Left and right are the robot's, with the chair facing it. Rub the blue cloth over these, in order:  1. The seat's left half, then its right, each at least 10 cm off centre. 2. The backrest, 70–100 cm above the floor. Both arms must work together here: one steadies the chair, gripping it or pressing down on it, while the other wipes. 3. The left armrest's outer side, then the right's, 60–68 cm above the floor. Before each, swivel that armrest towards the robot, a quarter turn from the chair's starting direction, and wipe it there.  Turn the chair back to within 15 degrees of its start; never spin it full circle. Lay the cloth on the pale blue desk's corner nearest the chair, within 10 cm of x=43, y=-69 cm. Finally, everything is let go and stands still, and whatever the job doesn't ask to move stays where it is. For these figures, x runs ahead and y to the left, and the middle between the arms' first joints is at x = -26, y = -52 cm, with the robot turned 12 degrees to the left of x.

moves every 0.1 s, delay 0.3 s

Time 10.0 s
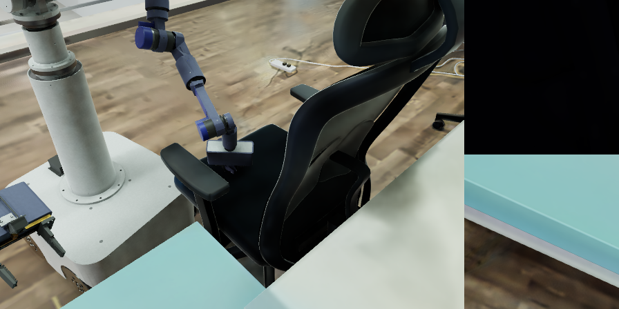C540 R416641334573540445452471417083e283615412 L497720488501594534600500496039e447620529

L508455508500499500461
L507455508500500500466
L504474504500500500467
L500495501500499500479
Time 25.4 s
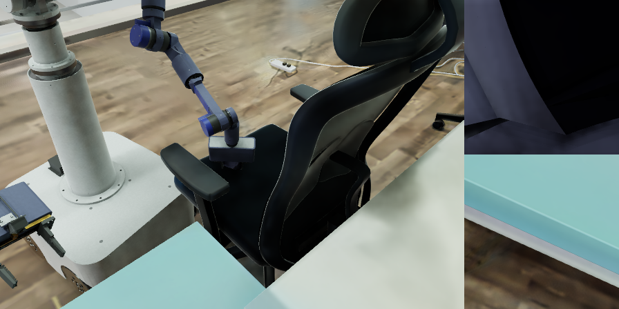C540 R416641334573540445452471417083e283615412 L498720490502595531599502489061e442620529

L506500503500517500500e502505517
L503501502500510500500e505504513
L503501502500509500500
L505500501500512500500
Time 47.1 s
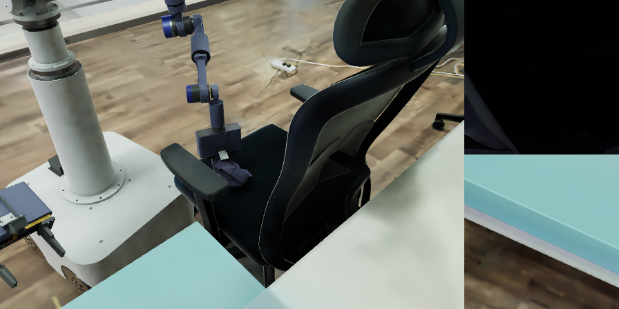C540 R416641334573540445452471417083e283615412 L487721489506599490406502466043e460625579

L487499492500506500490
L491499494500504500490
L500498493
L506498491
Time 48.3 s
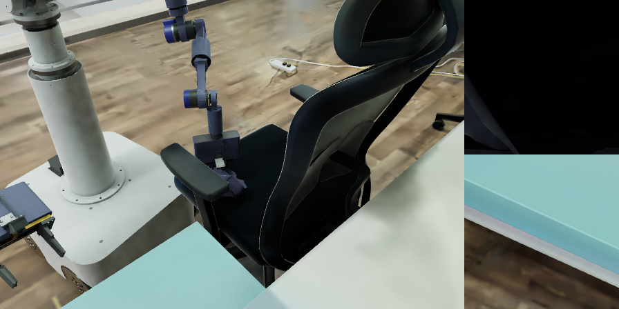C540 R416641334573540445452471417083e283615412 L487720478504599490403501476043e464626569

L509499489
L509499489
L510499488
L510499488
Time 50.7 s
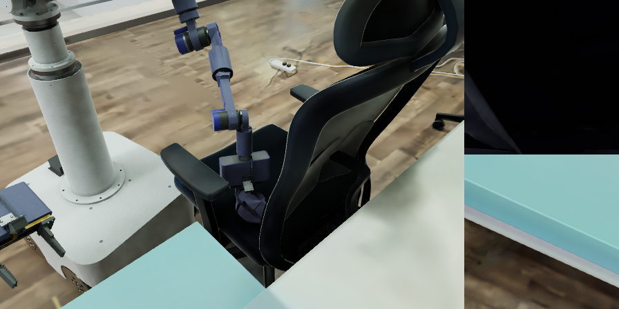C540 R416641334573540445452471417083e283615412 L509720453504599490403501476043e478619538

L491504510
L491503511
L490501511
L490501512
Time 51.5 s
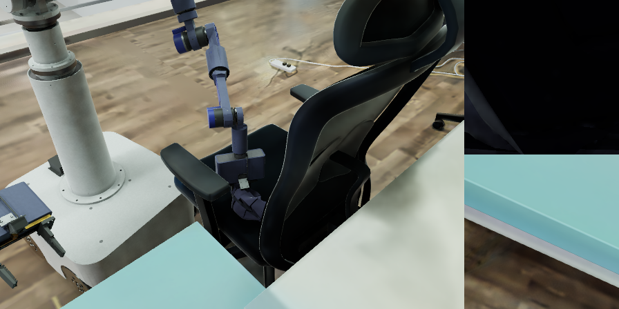C540 R416641334573540445452471417083e283615412 L505720456504599489403501475043e475621543

L491501511
L490501511
L490500511
L490500512
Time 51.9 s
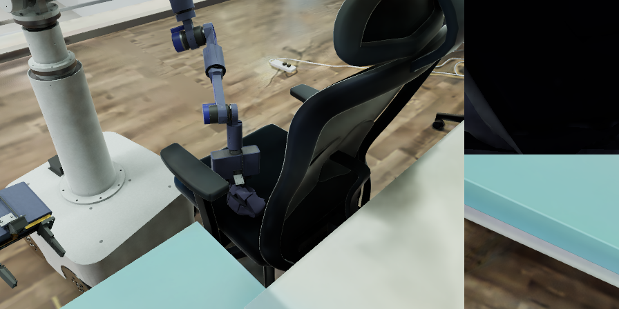C540 R416641334573540445452471417083e283615412 L501721461504599489403501475043e473623550

L491501512
L491501512e499501512
L498478513
L505455514
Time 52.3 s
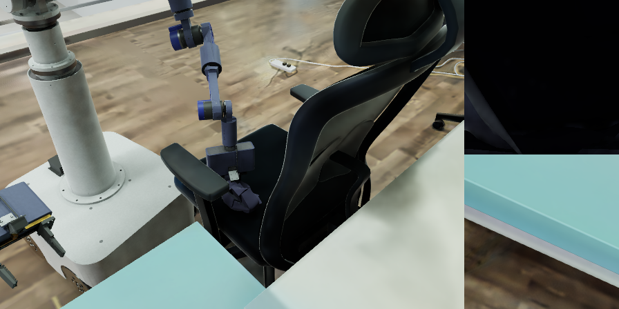C540 R416641334573540445452471417083e283615412 L497720465504599489403501475043e471624555

L507451515
L508451514
L504473508
L501496502
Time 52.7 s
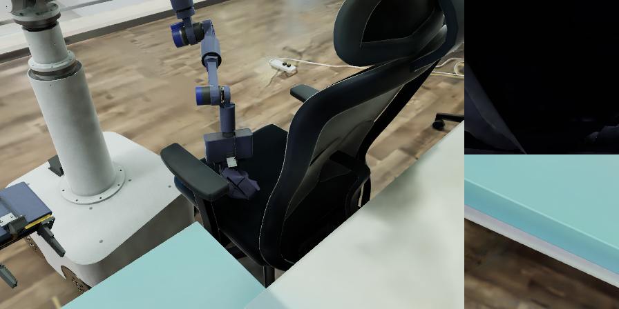C540 R416641334573540445452471417083e283615412 L496709471504599490403501476043e472624562

hold
L500502499
L500500500
L500500500
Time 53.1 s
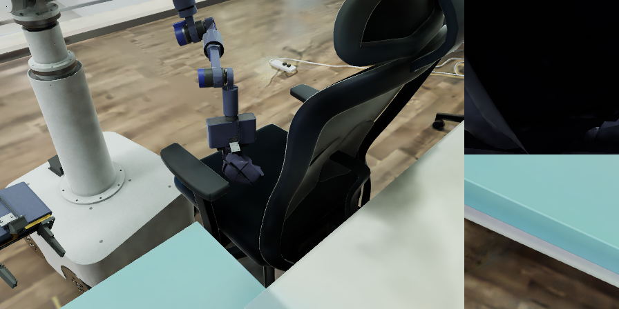C540 R416641334573540445452471417083e283615412 L498699474504599490403501475043e473624566

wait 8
L505499498498498499490e501500502
L520496494494494497490e502500507
L540492490488490494490e504499513
L557484487483487491490e505498520
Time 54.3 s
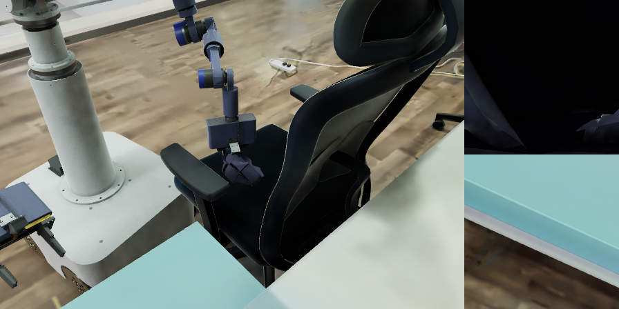C540 R416641334573540445452471417083e283615412 L498700474504599489403501475043e473624567

L570476490480485489490e506497524
L578466493477484488490e506496527
L580455498476485487490e507495527
L577448503477488487490e506494527
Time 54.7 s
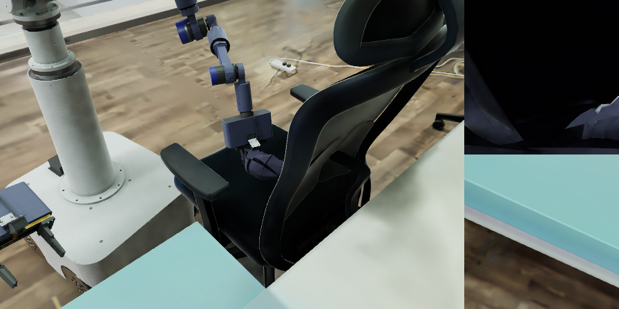C540 R416641334573540445452471417083e283615412 L522693469521592468410505456043e475623574

L568446506479490487490e506494524
L555449509482492488490e505494521
L539460509487496491490e503495516
L523476506493498495490e502497509
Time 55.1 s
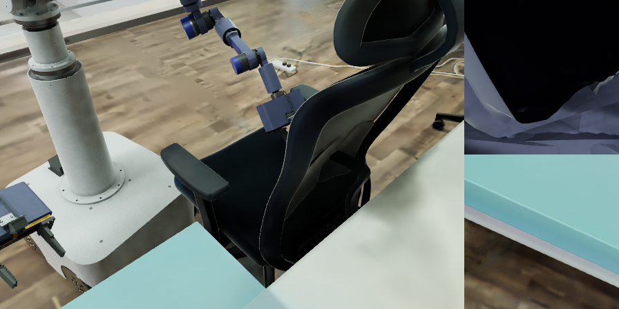C540 R416641334573540445452471417083e283615412 L552674469543573447421503439043e477622584

L508491503497499498490e501499503
L501498501
hold
hold
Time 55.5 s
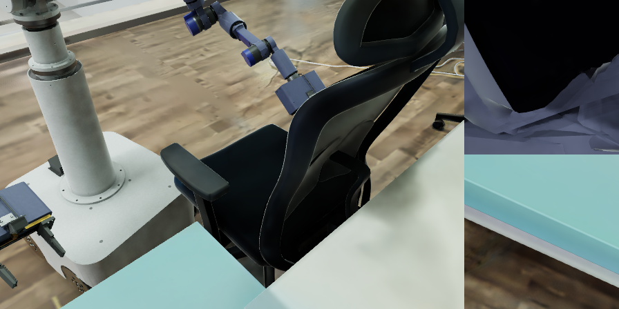C540 R416641334573540445452471417083e283615412 L566660472554558439425501434043e479620590

hold
R502503502501500500500e502501500
R508509508504500500500e506503499
R517517517508499500500e512507499
R526524527511498501500e519510499
R535528538514497501500e525512498
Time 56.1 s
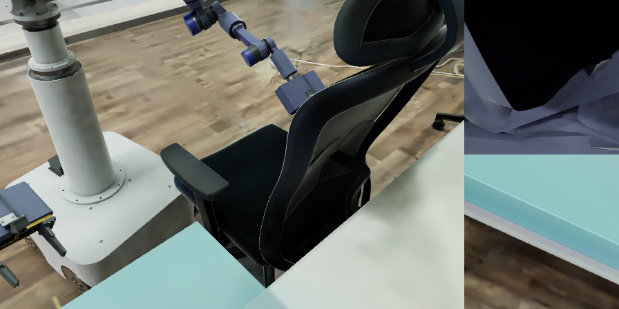C540 R418643336573541446453473416083e285616411 L566659472554558439425501434043e479620590

R542530548515495501500e530513496
R547529560516493502500e533513495
R550526571516491504500e538513494
R551520580515489505500e541512493
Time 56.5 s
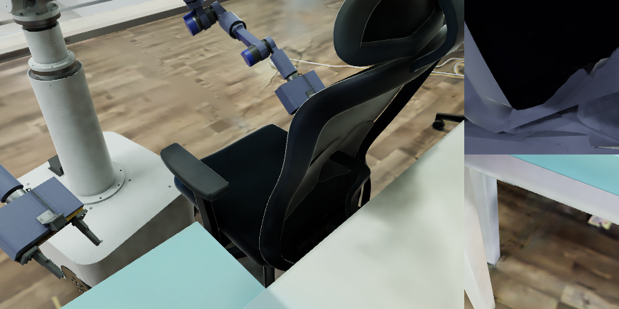C540 R431655352575552459457490410083e295620410 L566659472554558439425501434043e479620590

R549515586513488506500e543511491
R543510589510487506500e544508490
R536505589507485507500e544506488
R527502584504485508500e544504488
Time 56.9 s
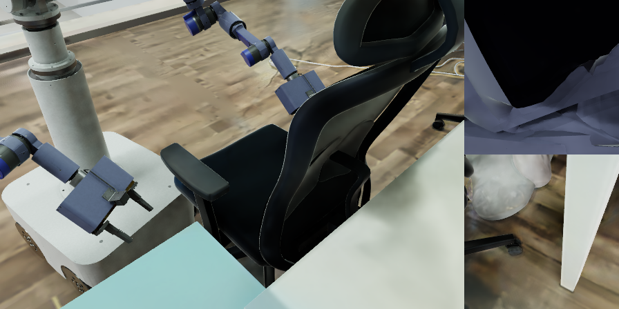C540 R450664382574564481470507405083e309624408 L566659472554558439425501434043e479620590

R519500578500485507500e543501488
R511500569497486507500e540499487
R504501556495488506500e537498488
R500501545494489505500e532496488
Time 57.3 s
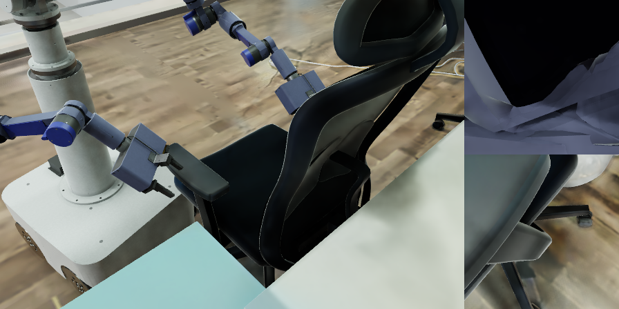C540 R463668423567574504492513401083e330627403 L566659472554558439425501434043e479620590

R497502534493491504500e528496490
R498502523493493503500e523496492
R498502515495495502500e517497494
R499500507497497501500e510498496
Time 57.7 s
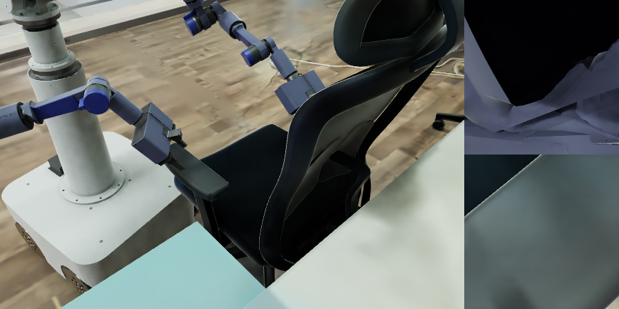C540 R463669442560580508505506400083e342626398 L566659472554558439425501434043e479620590

R499500503e504499499
hold
hold
hold
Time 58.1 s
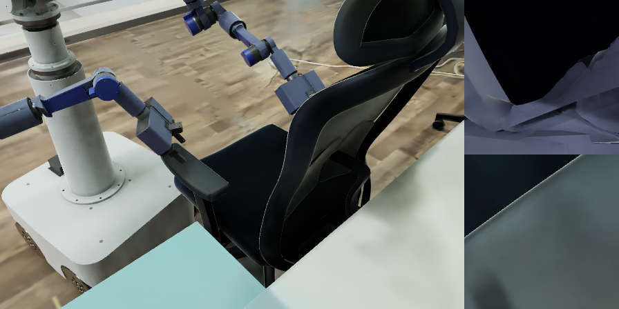C540 R462669448557582507512500401083e349625396 L566659472554558439425501434043e479620590

hold
R500502500500500500460
R500503500500500500460
R500503500500500500460
R500503500500500500460
R500504500500500500461
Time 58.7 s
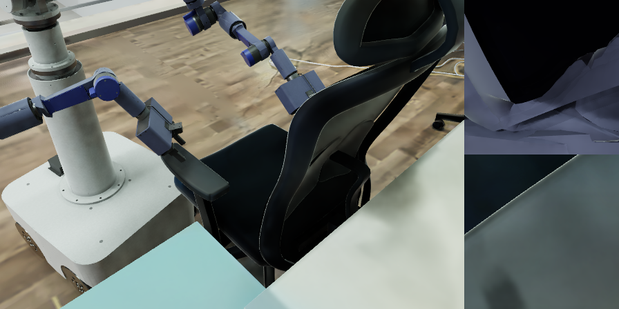C540 R462670448557582506512500401061e349625396 L566659472554558439425501434043e479620590

R500503500500500500477
R500502500500500500493
R500503500
R500504499
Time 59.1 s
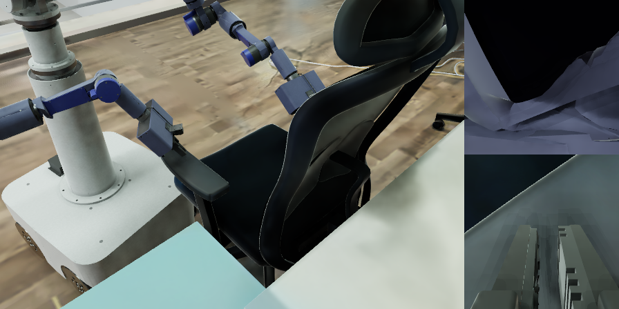C540 R463671448557582506512499401003e349625396 L566659472554558439425501434043e479620590

R500503500
R500502500
R500503500
R500503500
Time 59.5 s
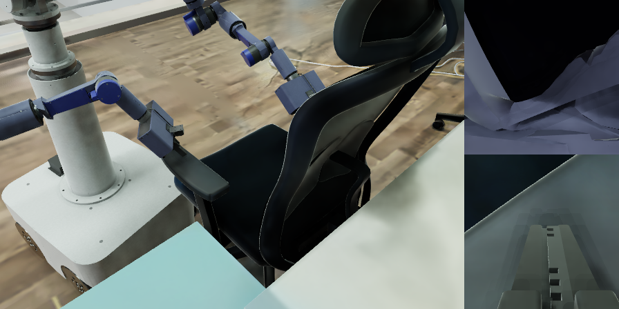C540 R463672448557582507512499401000e349625396 L566659472554558439425501434043e479620590

R500503500
R500504500
R500503500
R500503500
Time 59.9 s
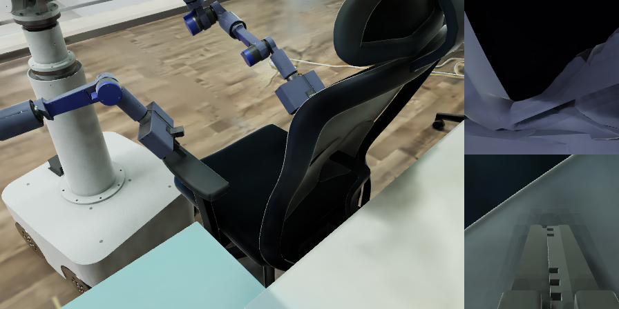C540 R463673448557582507512500401000e349625396 L566659472554558439425501434043e479620590

R500503500
R500500500
R500500500
hold
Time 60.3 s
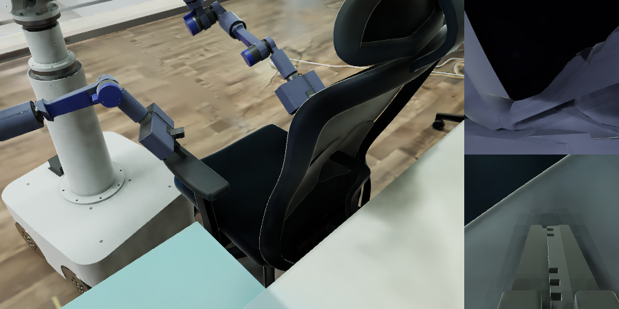C540 R463674449558581507512500401000e349625396 L566659472554558439425501434043e479620590

hold
R500502500
R500503500
R500503500
R499502500
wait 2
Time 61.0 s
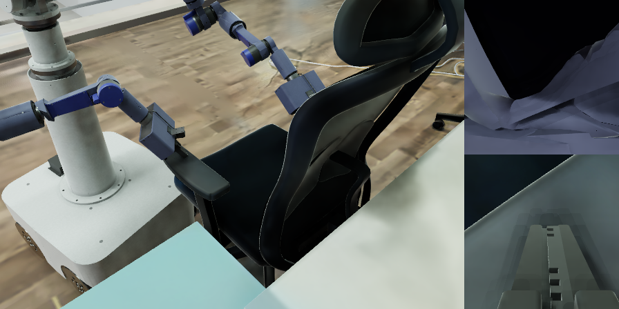C540 R464674449558581507512500401000e349625397 L566659472554558439425501434043e479620590

L504499495
L509499490
L511499487
L511499487
L509499489
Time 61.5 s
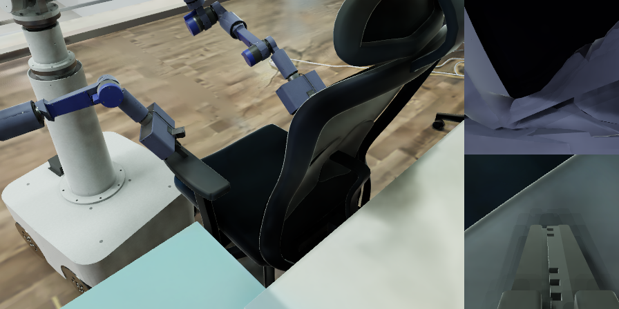C540 R464674449558581507512500401000e349625397 L567659471554557439425501434043e480620589

L509499489
L511499487
L511499486
L510498488
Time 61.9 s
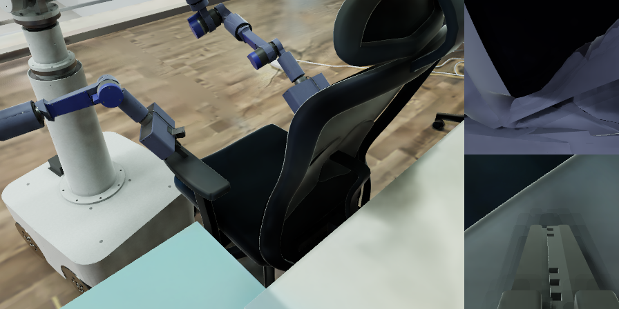C540 R464674449558581507512500401000e349625397 L572659466554558439425501434043e484619583

L508497491
L507476490
L506455487
L506447486
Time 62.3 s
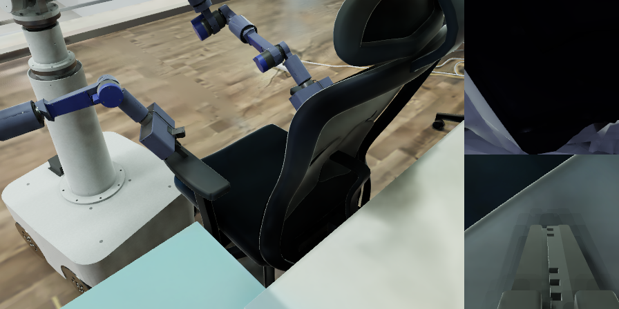C540 R464674449558581507512500401000e349625397 L576659461554558439425500434043e488619579

L506448487
L507449487
L507449486
L501474490
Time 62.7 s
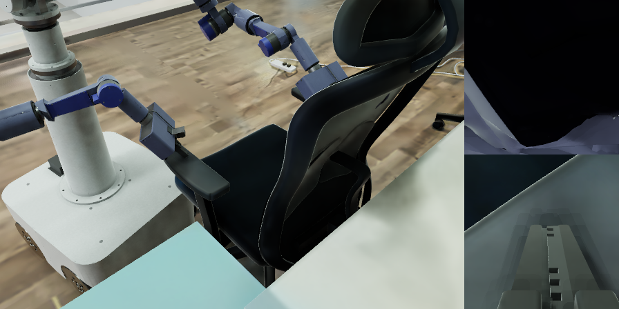C540 R464674449558581507512500401000e349625397 L578642456554558439425500434043e494616575

L495500495
L492512497
L492512497
L492511497
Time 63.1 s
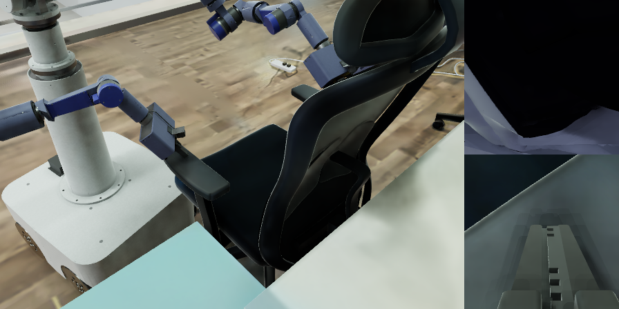C540 R464674449558581507512500401000e349625397 L580626451555557439425501434043e501613570

L493512496
L495510496
L494509497
L492510497
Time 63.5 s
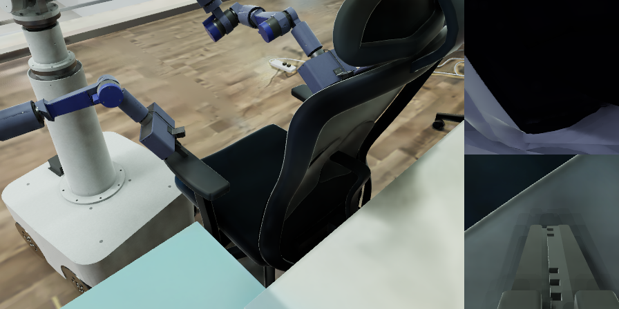C540 R464674449558581507512500401000e349625397 L577631450555557439425501434043e498615570

L492511497
L492511497
L492512497
L491512496
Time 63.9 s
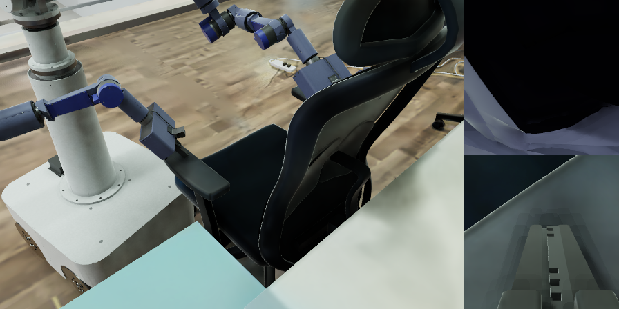C540 R464674449558581507512500401000e349625397 L573636449555557439425500434043e494617569

L494508497
L494508497
L493510497
L491512497
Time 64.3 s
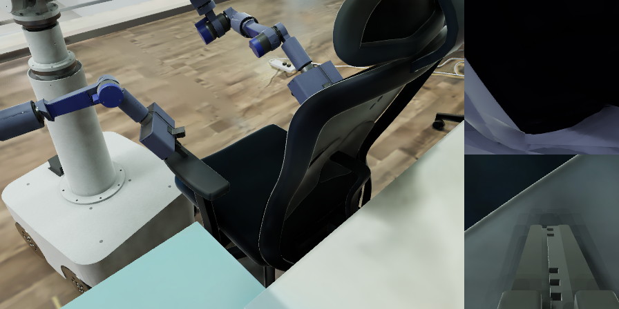C540 R464674449558581507512500401000e349625397 L571640447555557439425501434043e491618568

L491511497
L492511497
L492512497
L493509498
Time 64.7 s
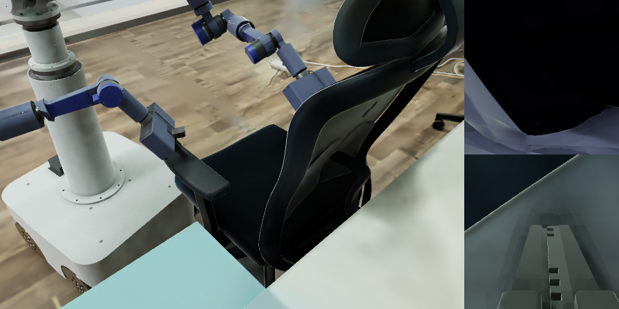C540 R464674449558581507512500401000e349625397 L568644446555557439425501434043e489619568

L494508498
L492510497
L491511497
L492512497
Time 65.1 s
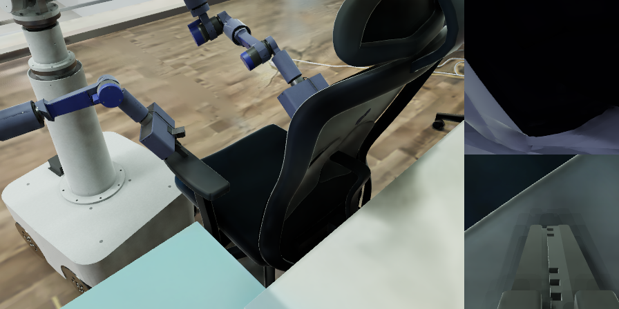C540 R464674449558581507512500401000e349625397 L565648445555557439425501434043e485621567

L492512497
L491511497
L493508498
L493483490
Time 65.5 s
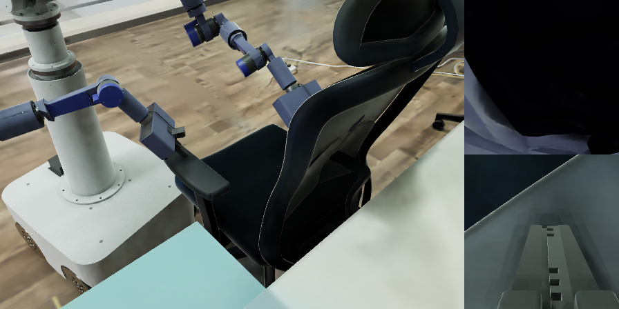C540 R464674449558581507512500401000e349625397 L561653443555557438425500434043e482622566

L493461481
L493453477
L494452477
L494453477
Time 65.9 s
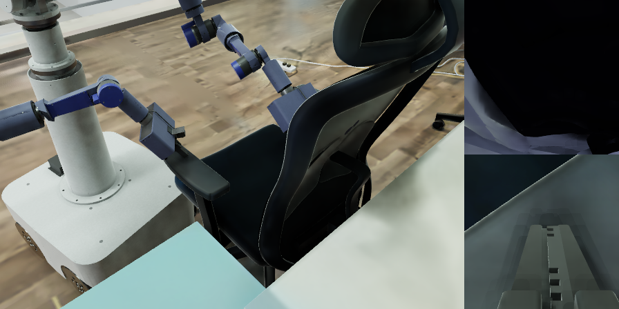C540 R464674449558581507512500401000e349625397 L558651441554558440425501433043e481622564

L494453477
L493476484
L491500492
L491510494
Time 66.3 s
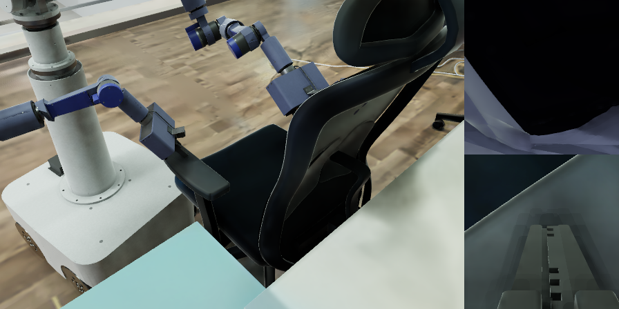C540 R464674449558581507512500401000e349625397 L555629430555558440425501433043e485620553

L492511494
L491510494
L491509495
L493507496
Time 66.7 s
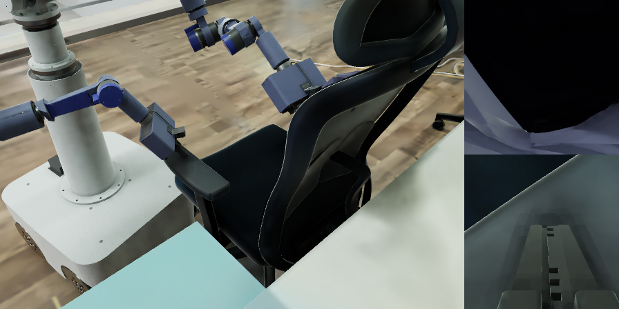C540 R464674449558581507512500401000e349625397 L552629426555557439425501434043e485619549

L492507496
L491509496
L490509495
L490509495
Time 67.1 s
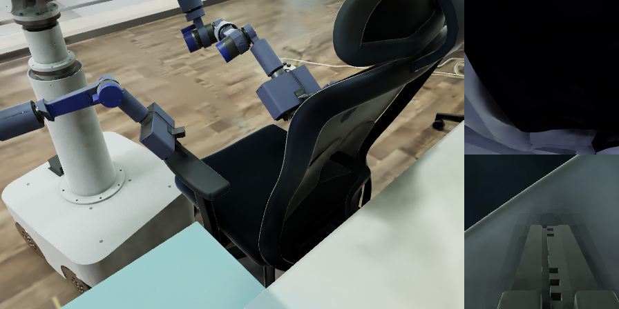C540 R464674449558581507512500401000e349625397 L549632425555557439425501434043e482620548

L490510495
L491510495
L493507496
L492507497
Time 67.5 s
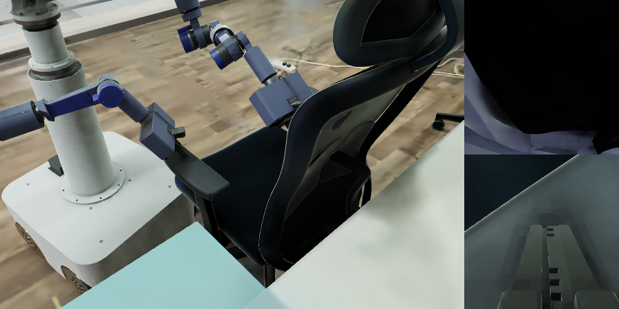C540 R464674449558581507512500401000e349625397 L544636422555557439425500433043e479621547

L490508496
L489509496
L490509496
L490508495
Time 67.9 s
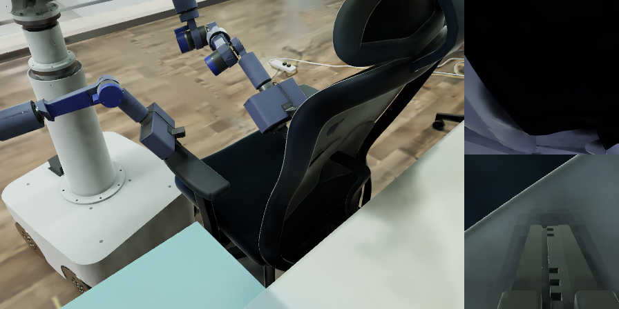C540 R464674449558581507512500401000e349625397 L541639421555557439426500433043e477621547

L491508496
L492507496
L495504498
L495503499
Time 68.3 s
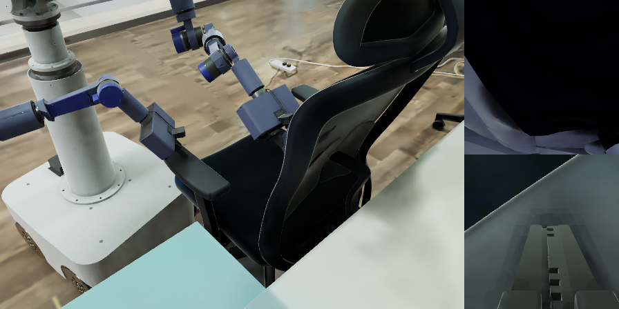C540 R464674449558581507512500401000e349625397 L537643419555557439426500433043e474622546

L494505498
L494505498
L495504498
L495504498
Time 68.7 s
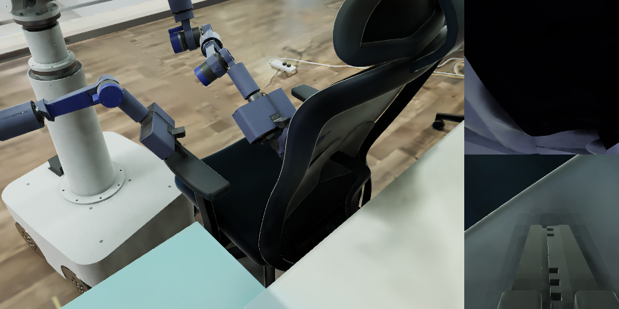C540 R464674449558581507512500401000e349625397 L534645418555557439425500433043e472622546

L496504498
L496504498
L496503498
L496503499
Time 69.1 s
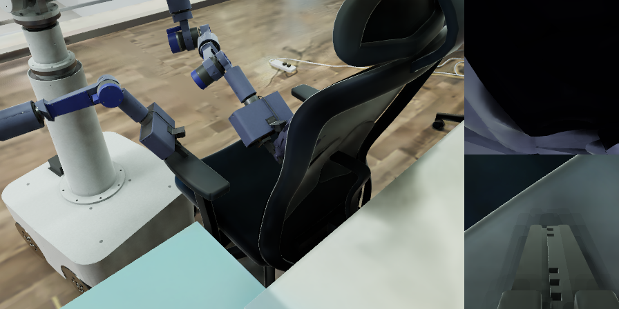C540 R464674449558581507512500401000e349625397 L532646417555557439425500433043e470623545

L497502499
L497502499
L497502499
L497502499
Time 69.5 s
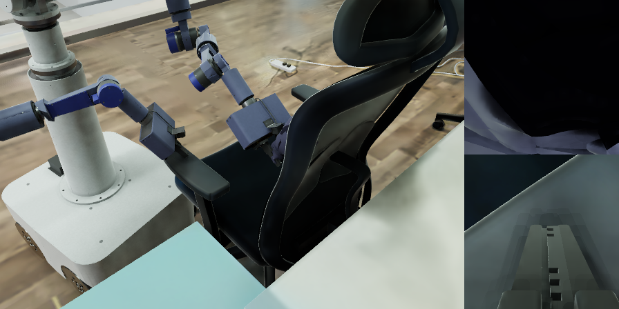C540 R464674449558581507512500401000e349625397 L531647417555557439425500433043e469623545

L497502499
L497503499
L497503499
L498502499
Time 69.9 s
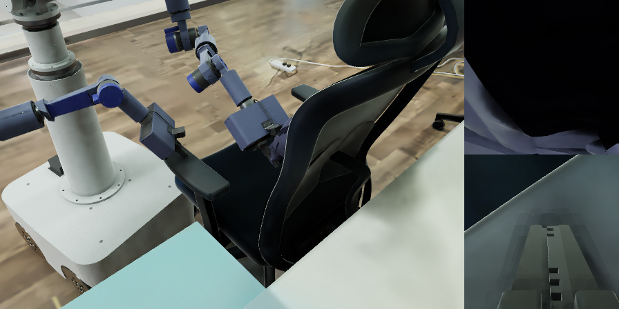C540 R464674449558581507512500401000e349625397 L530648416555557439425501433043e469623545

L498502499
L497502499
L497502499
hold
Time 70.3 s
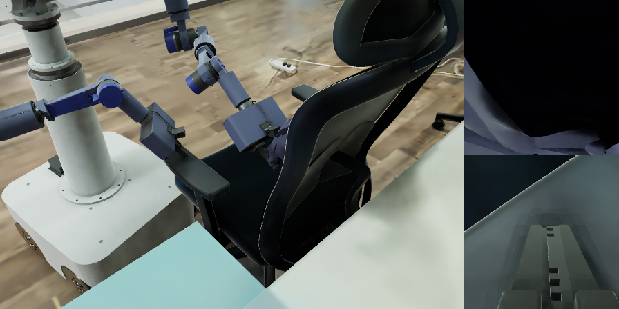C540 R464674449558581507512500401000e349625397 L529649416555557439425500433043e468623545

hold
hold
hold
hold
